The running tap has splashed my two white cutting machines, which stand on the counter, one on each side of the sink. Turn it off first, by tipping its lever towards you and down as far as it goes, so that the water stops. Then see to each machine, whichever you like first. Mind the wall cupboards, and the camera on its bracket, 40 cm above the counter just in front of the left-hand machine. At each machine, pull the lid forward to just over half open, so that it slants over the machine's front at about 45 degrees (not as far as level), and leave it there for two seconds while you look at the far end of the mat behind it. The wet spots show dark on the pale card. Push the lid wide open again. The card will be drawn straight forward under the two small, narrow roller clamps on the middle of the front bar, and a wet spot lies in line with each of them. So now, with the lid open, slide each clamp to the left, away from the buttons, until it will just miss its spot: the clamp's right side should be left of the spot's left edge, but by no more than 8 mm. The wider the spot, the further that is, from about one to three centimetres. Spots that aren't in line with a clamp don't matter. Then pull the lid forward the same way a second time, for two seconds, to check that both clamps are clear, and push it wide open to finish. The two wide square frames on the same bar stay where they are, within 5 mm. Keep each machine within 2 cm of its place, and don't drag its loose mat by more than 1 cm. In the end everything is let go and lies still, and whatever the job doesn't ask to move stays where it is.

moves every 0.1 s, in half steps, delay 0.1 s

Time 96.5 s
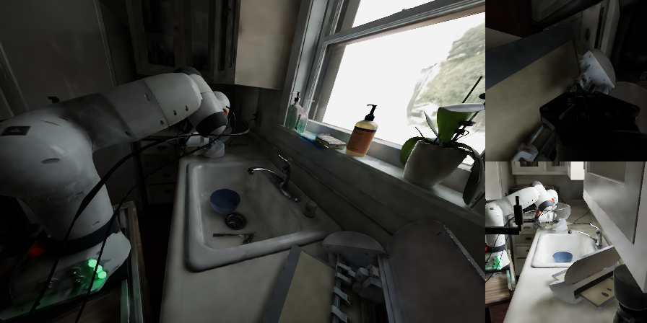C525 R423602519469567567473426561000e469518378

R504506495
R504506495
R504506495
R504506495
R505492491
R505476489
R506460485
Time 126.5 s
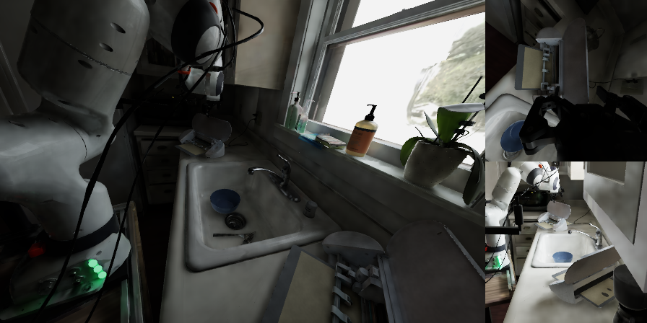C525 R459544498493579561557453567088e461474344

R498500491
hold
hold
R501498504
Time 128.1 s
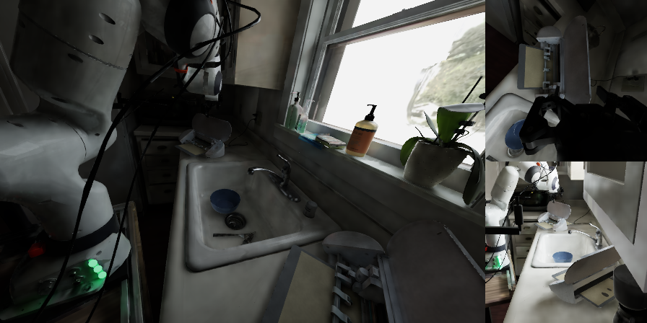C525 R459544496495579561558453566088e460472343

hold
hold
hold
hold
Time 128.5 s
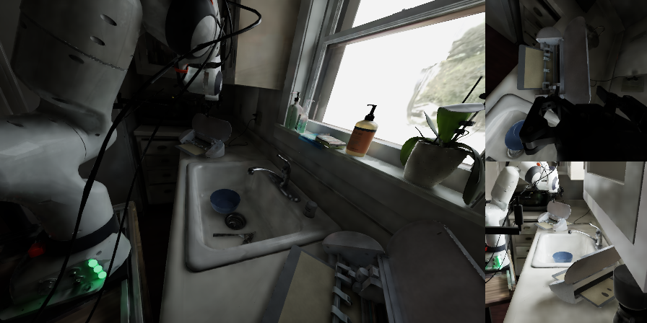C525 R459544496494579561558453566088e460472343

hold
hold
hold
hold
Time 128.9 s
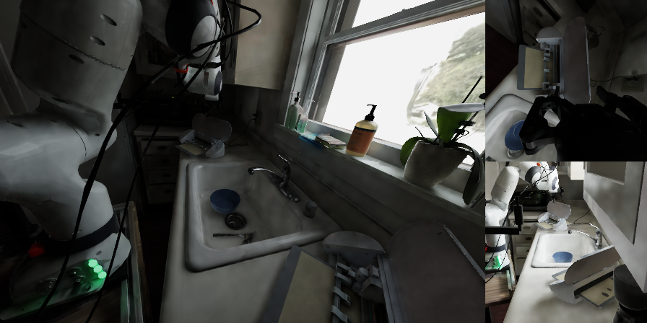C525 R459544496494579561558453566088e460472343

done
